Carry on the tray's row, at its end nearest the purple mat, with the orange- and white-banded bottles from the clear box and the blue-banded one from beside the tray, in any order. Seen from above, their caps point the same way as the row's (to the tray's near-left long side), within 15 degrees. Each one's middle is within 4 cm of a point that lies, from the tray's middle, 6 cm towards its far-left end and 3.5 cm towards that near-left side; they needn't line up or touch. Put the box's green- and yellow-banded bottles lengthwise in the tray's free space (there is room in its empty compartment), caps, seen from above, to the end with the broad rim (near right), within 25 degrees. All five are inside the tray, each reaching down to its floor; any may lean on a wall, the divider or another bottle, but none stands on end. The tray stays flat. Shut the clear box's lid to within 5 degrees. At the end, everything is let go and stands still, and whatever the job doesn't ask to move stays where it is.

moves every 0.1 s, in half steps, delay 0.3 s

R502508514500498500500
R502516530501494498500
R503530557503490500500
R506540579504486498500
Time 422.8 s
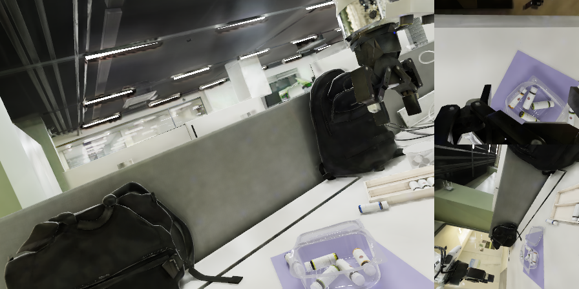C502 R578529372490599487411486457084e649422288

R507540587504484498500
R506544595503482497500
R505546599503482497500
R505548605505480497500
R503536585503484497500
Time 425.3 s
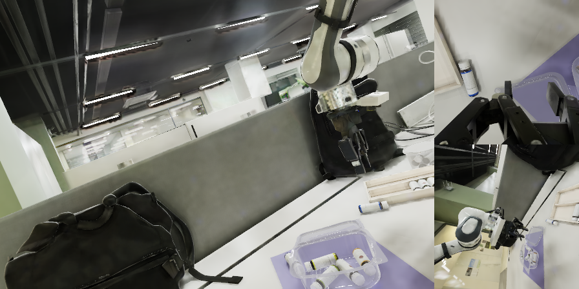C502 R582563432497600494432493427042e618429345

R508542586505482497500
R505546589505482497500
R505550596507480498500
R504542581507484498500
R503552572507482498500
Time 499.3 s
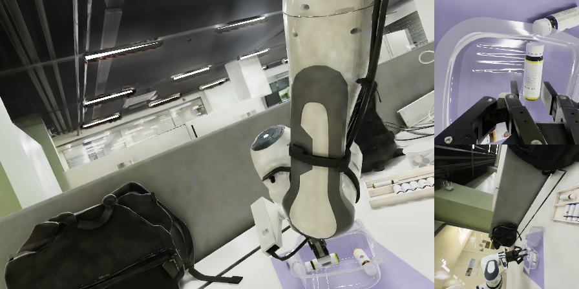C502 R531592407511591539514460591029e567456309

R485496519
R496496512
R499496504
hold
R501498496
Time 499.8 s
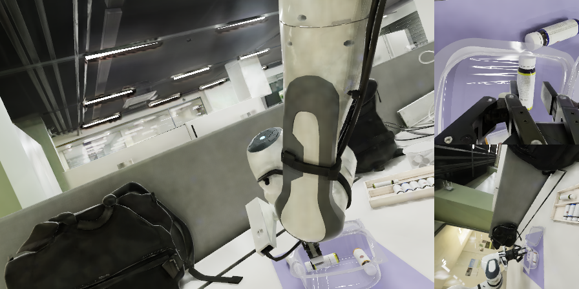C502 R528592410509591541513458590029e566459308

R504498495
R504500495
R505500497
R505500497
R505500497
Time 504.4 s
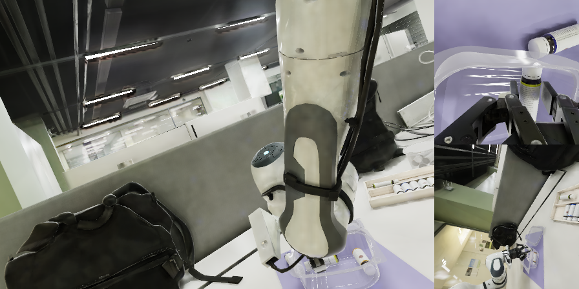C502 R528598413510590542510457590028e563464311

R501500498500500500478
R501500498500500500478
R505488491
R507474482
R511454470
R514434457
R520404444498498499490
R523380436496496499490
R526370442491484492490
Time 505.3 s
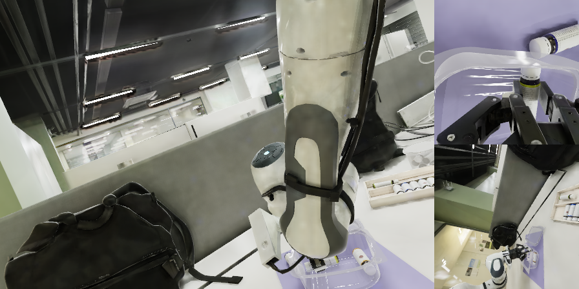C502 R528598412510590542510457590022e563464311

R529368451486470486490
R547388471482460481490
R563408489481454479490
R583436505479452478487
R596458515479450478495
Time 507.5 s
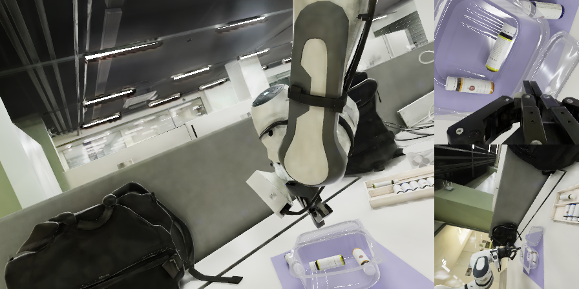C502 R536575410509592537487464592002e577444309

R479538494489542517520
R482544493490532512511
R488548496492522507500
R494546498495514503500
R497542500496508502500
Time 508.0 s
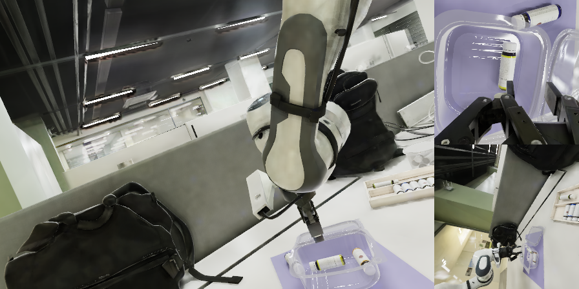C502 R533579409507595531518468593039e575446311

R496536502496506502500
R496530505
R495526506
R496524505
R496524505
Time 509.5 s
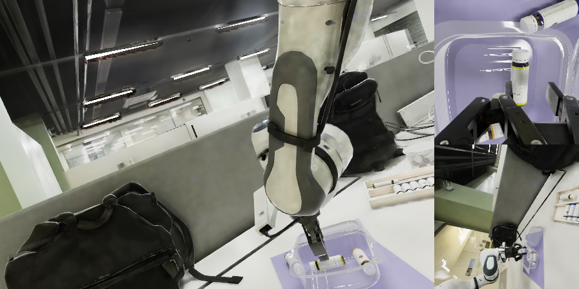C502 R532590409508596528526471592040e570453315

hold
hold
R500506500
R500512500498498499500
R500516500498496499500
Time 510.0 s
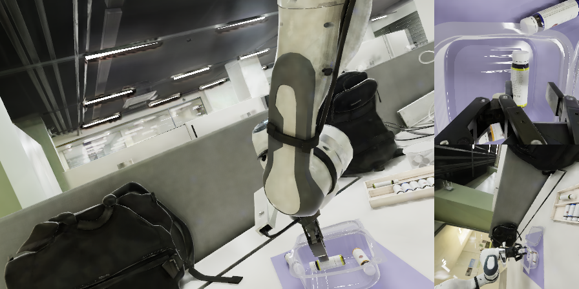C502 R532591409507596527526472592040e570453316

R502518501
R503518503
R502518504
R502520504
R502518504
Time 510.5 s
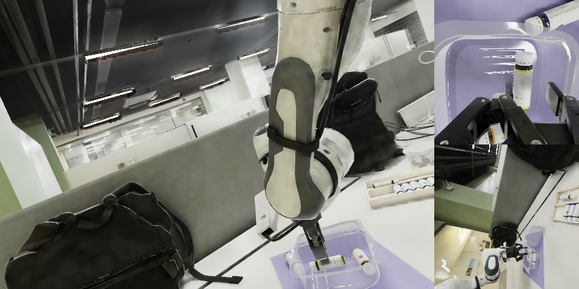C502 R532593409507596527524472593040e569454317

R502518504
R502518504
R500514503
R500514503
R502516504
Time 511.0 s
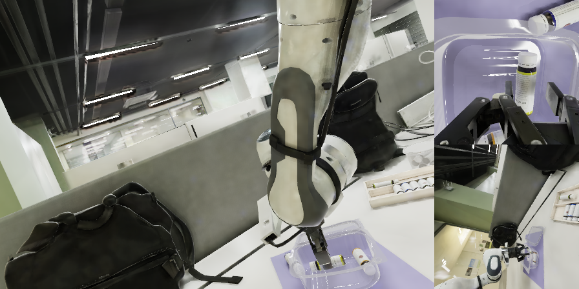C502 R532596409507596527524472593040e568456318

R502512504
R502508504
R501504506
R500500503
R500500503500500500460
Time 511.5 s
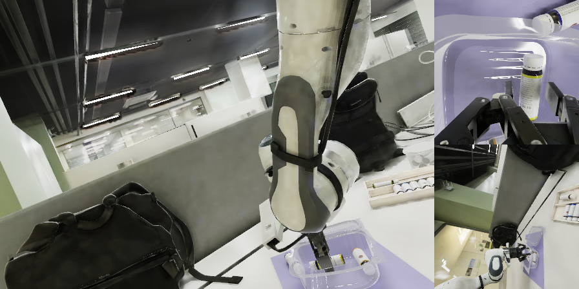C502 R533599409507596527524472593040e567457319

R502500501500500500460
R500500500500500500463
R500500500500500500473
R500500497500500500478
R500500497500500500478
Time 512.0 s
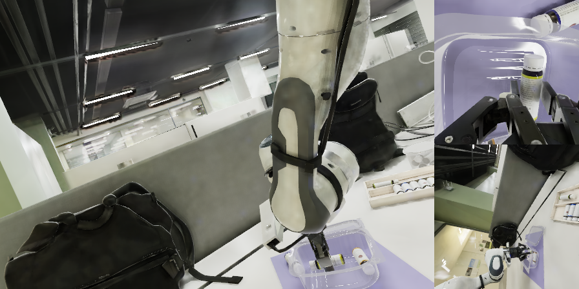C502 R533599410507596527524472593028e567458320

R499486494500500500478
R500470490
R501446483
R502424476
R504398467498494496490
R512384456495488493490
R521382458490474490490
R530386463489464488490
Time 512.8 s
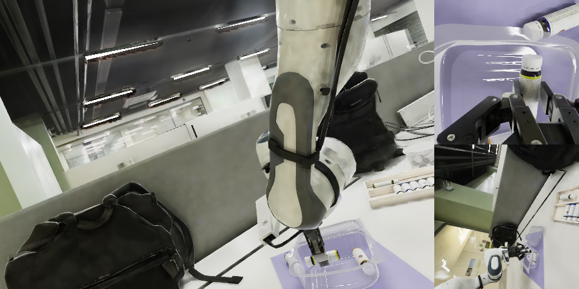C502 R531594411506595529523470593022e568456318

R549408478487456484490
R564426490485452483490
R581450501487450482490
R591466512487448482490
R599480521485448483490
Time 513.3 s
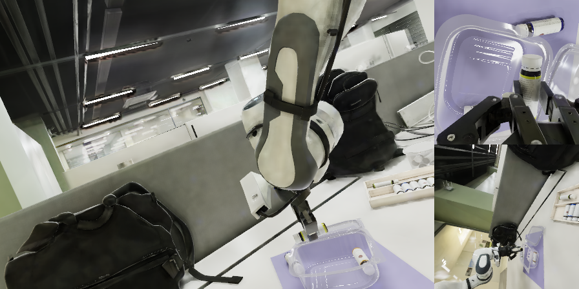C502 R531577410506595529503470595022e576445313

R600486526487446484490
R597490529487446487490
R591492527489444488490
R588494528488444490490
R585494528489444488490
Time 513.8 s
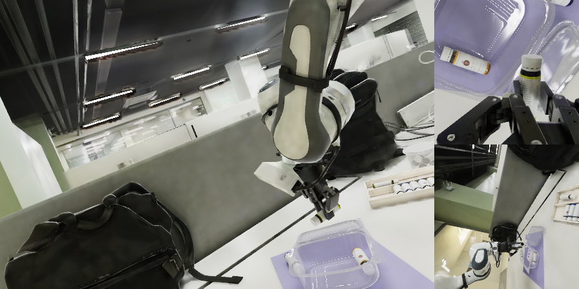C502 R546573417508596526469478592022e583439320

R585492528490444490490
R584492529490444490490
R585492528490444490490
R585492528490444490490
R584492529490444490490
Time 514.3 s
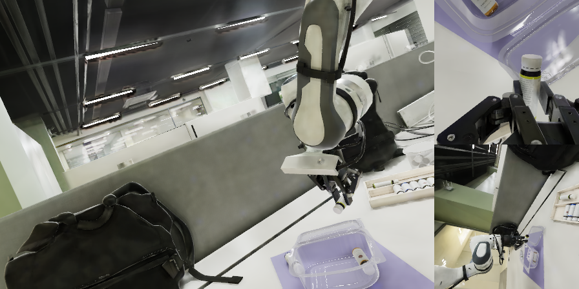C502 R562575427508597524438486577022e590437331

R584492529490444490490
R584492529490442490490
R583492534490442490490
R582490535490442490490
R581490540493444489490
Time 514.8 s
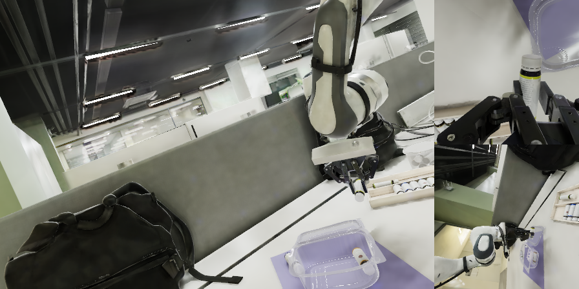C502 R576576435508597521417495556022e596436339

R580492541493444489490
R580494541492444488490
R580494544492442488490
R580498544492442488490
R583502544490442487490
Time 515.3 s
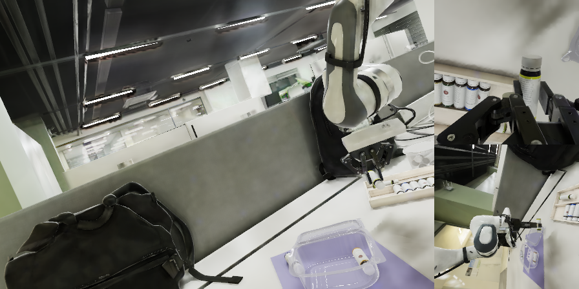C502 R594576445507598519402503521022e605436349

R583506544489444486490
R584508545489444486490
R583510547489444486490
R583512547489444486490
R583512547489444486490
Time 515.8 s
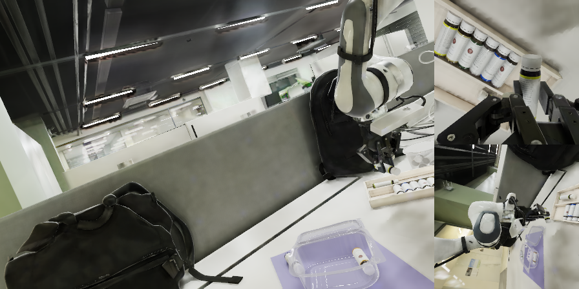C502 R609575455505598519401508486022e614436355

R582514548489444486490
R580516547489442486490
R577520544489442486490
R576524543487442487490
R567534538487444487490
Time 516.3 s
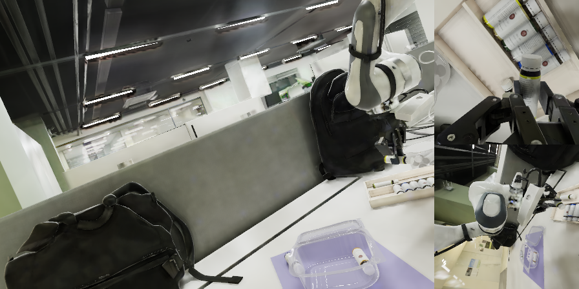C502 R623576463505598517411512456022e621439362

R559544535487444487490
R538560523489450488490
R520570511489456488490
R507566503490466490490
R503558500493478492490
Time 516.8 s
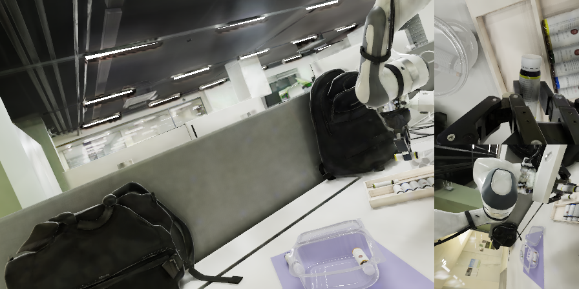C502 R637580472505599515435515425022e630445369

R503548503496488492490
R506540502498494493490
R507528503499496494490
R507524503499496494490
R509522502499496494490
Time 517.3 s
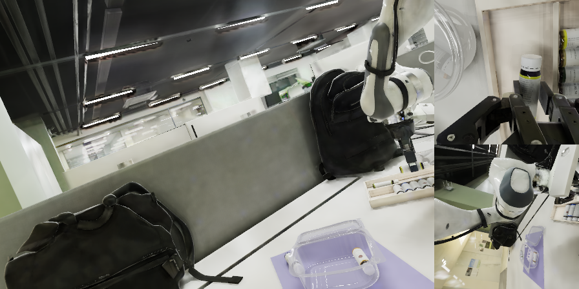C502 R638591473505599512448513416022e631452375

R507522501499496494490
R507524501499496494490
R507526501499496494490
R507522501
R507516501
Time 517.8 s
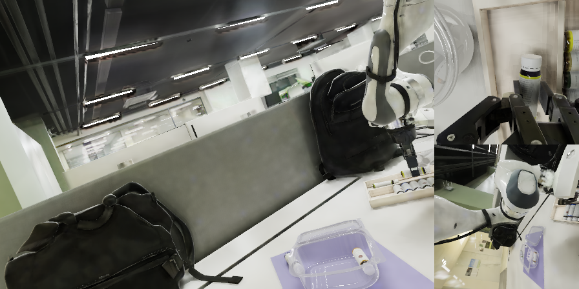C502 R638595473505599512448513415022e631455377

R507510501
R508506499
R507504498
R507504498
R504504498
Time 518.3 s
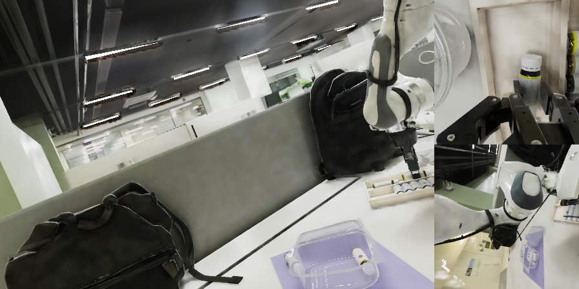C502 R638597473506599512449513415022e631456378

hold
hold
hold
R500500500500504500514
R500500500500502500507
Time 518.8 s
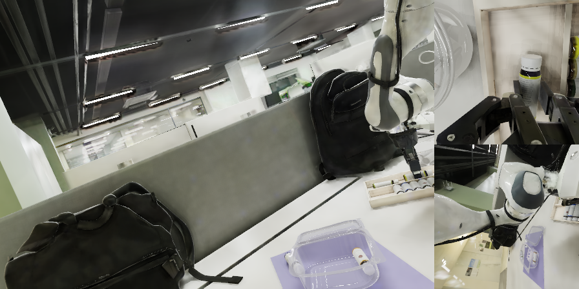C502 R639598473507599512451514414022e631457378

R500500500500502500507
hold
hold
hold
hold
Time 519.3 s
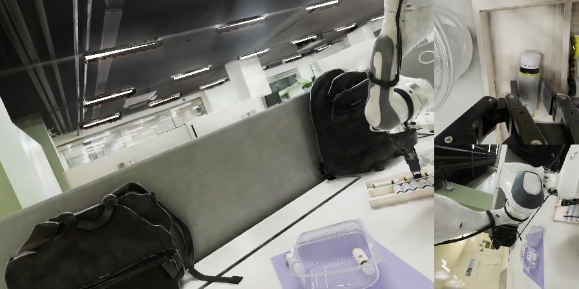C502 R639598473507599512450514415029e631457378

R500484497
R497468495
R479444481501506498500
R462422467500514497500
R432406440500524497500
R408396413498532496500
R405412401497534495500
R412430396497532495500
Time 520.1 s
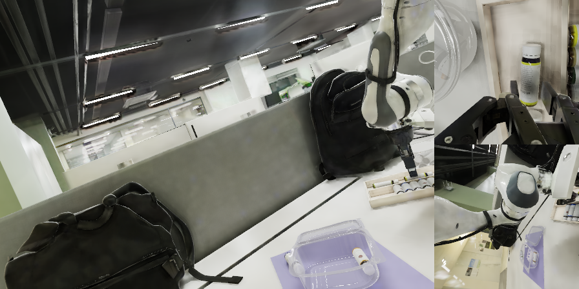C502 R638594475508599514447516416029e630455377

R424448397497530495500
R454466417495522496500
R457474419495522496500
R455476422495524496500
R443476418495526496500
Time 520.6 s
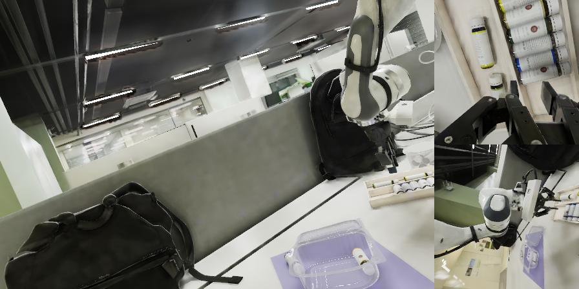C502 R618581464513598514432519429029e618444365

R453476428497520497500
R447476426497520497500
R448476425498522496500
R442476419497524495500
R454476430495520496500
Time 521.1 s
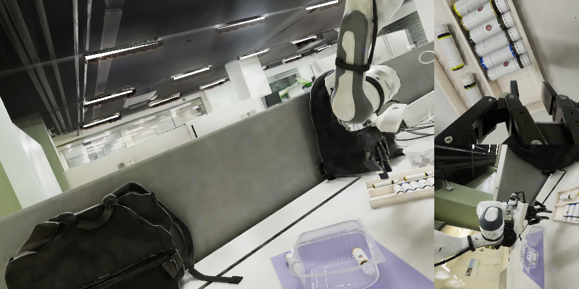C502 R607580456516598512424520438029e612441360

R450476429495520496500
R450476429497522497500
R442476422498524496500
R456478431497520497500
R453478428495520496500
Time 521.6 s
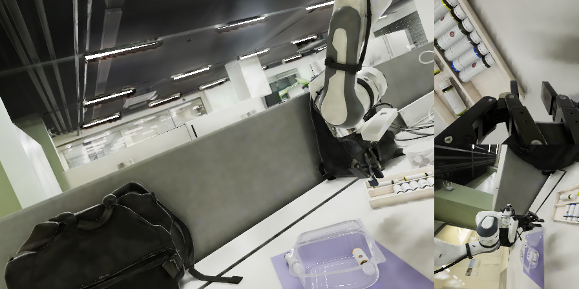C502 R594578447519598510416522450029e606439354

R453478428497522495500
R445476425497524495500
R457478435497520495500
R453476434497520495500
R452476435498522496500
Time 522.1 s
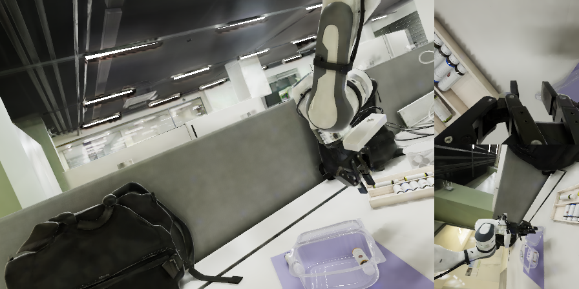C502 R582577438522597508410523462029e602437349

R442474432498524496500
R453476444498520496500
R448476443497520495500
R447476442497522495500
R438476437497526495500e492494478
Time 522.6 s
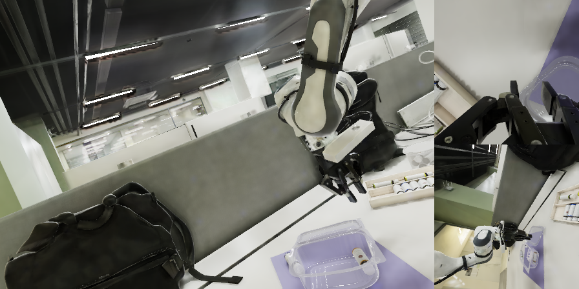C502 R570576428524597506407525475029e598437344

R449480446495520496500e495494483
R444484442495522496500
R444488439495524496500
R433490433495528496500
R444494442495522496500
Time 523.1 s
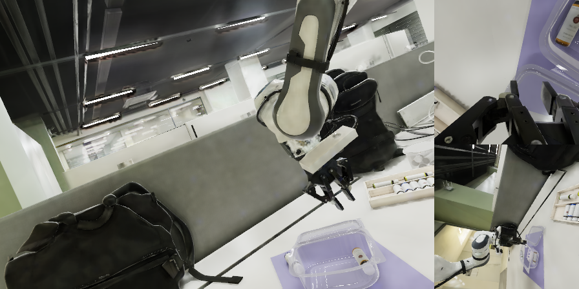C502 R558574420527596504405527487029e595437340

R447516439495528496500
R452538438494534495500
R461544446494532495500
R480556458494526495500
R497558469493522497500
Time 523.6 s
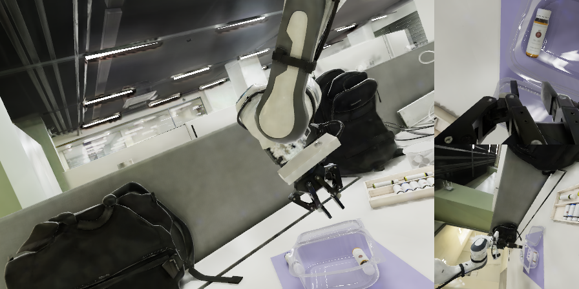C502 R548573411528596502404528502029e592438338

R506554477494518498500
R507548482494512501500
R504540485496508502500
R501534486495506503500
R501528486495504503500
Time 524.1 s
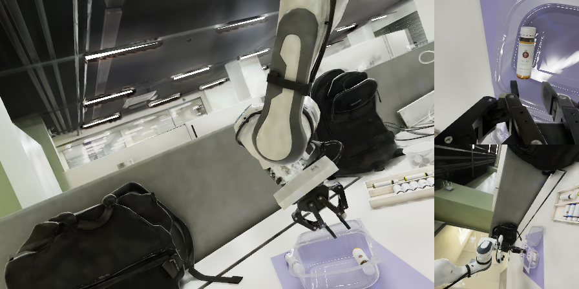C502 R546582406531595498406531515029e586442339

R501524486495504503500
R501522486495502503500
R501520486493504505500
R501522486493504505500
R503518484493502505500
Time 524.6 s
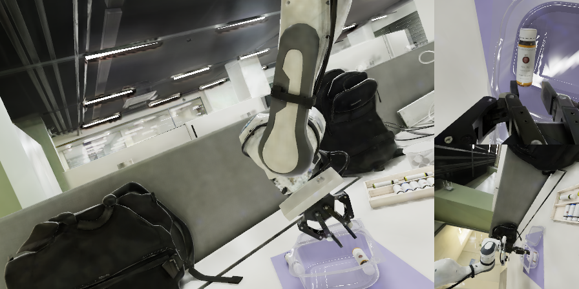C502 R548588406532595497407532517029e584446340

R500514484493502505500
R498508483493502505500
R497504482493502505500
R497504482493502505500
R497502482493502505500
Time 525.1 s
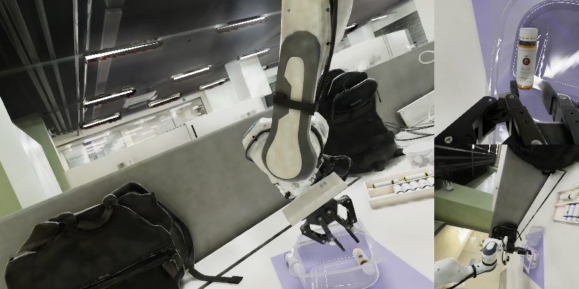C502 R548591406532595498407532517029e583447340

R500502484495500503500
R502500488
R503500493
R504498495
R503496497
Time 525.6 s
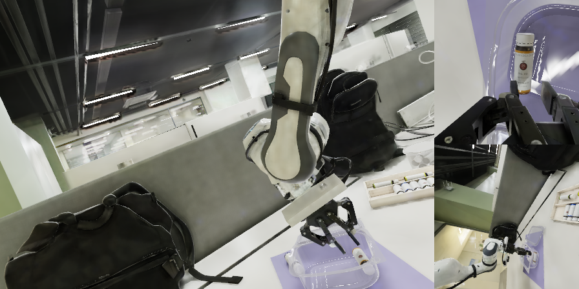C502 R548592405531595496407531518029e583447341

R501494498
R500494497
R500494497
R500494497
R501496498
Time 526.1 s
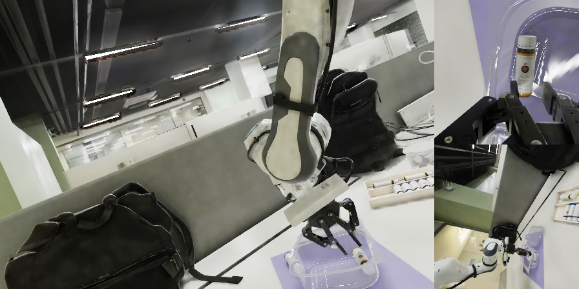C502 R548592404531595495406531517029e583447341

hold
hold
hold
hold
hold
R502506501
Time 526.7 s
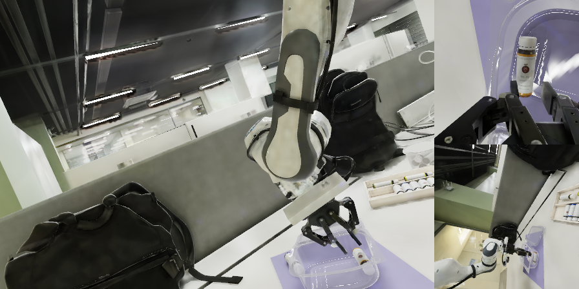C502 R548592404530595495406531517029e583446341

R503512500
R504518501
R504520501
R504522501
R503526503
R505530504
R503530505
R503532505
R501532506
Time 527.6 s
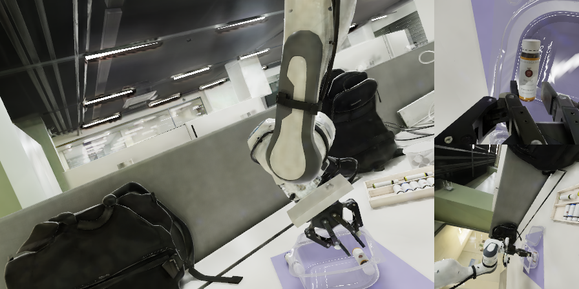C502 R549593403530595495406530517029e583446341

R501532506
R501532506
R499528504
R499522504
R499518504
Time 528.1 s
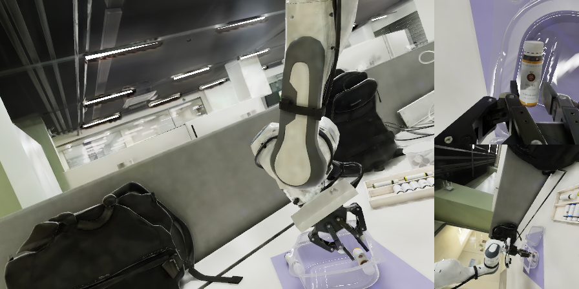C502 R550596403530595495406531517029e582448341

R498516506
R498516506
R498516506
R498514506
R498510506
R495506506
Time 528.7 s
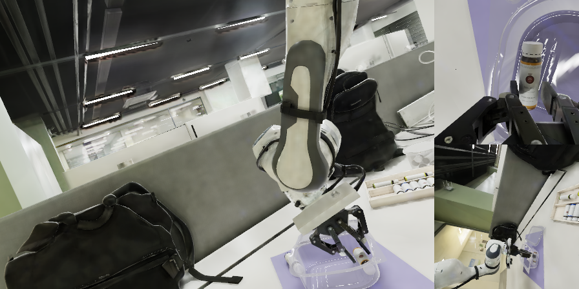C502 R551598403530595495406530517029e582449342

R495502506
R495500503
hold
hold
hold
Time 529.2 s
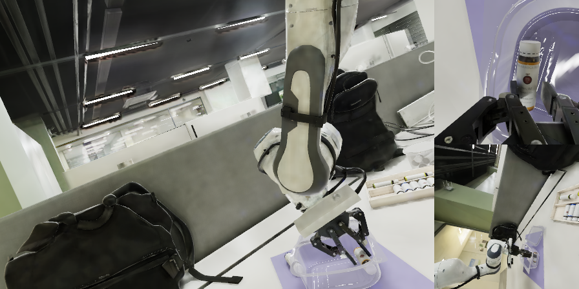C502 R551599403530595495406530517029e581450342

R501502498498502499471
R501502498498502499471
R501502498498502499474
R501500498498500499478
R501500498498500499478
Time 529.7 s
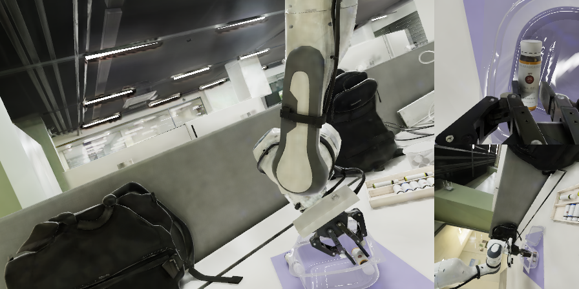C502 R550599404530595495406530517024e581450342

R501500498498500499478
hold
R495486496
R489472494
R478452492
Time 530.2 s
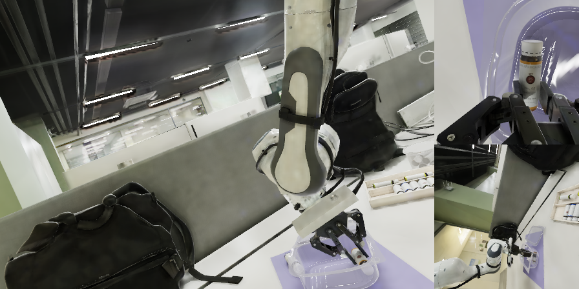C502 R550599404530595494406531517022e581450343

R471434492
R463398488
R461370484503502500490
R489354501504506498490
R519348521507512495490
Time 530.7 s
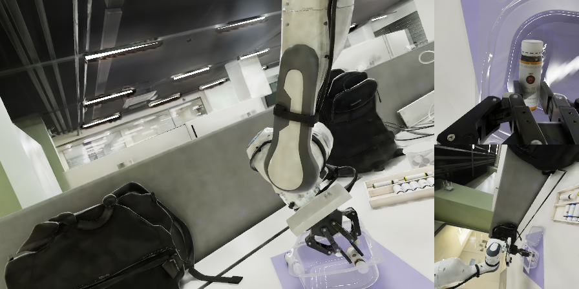C502 R547596403531595493406531516022e581449342

R555386547508512493490
R576426562508512491490
R587462568508510491490
R569482551506504492490
R570488554506502492490
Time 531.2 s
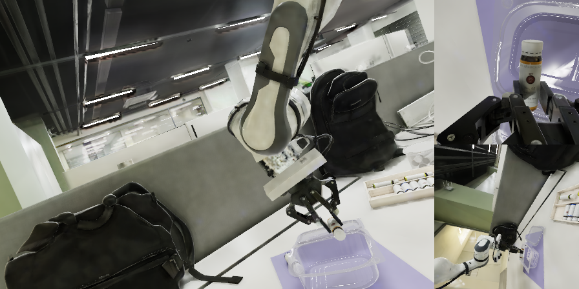C502 R545576406530595491407531520022e587442339

R570492557506502492490
R577494567506502492490
R563494559506500492490
R564494564506500492490
R563494569506500492490
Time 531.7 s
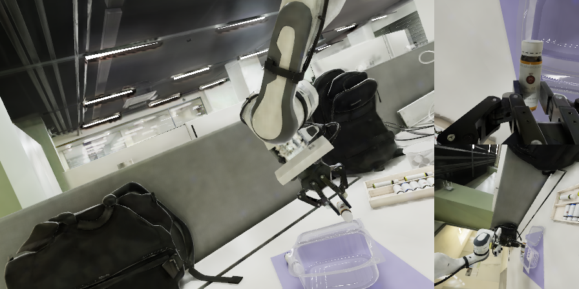C502 R556574416532594490409533525022e590441342

R568494578506500492490
R557492566506500492490
R560492569506500492490
R564492570506500492490
R572494576506500492490
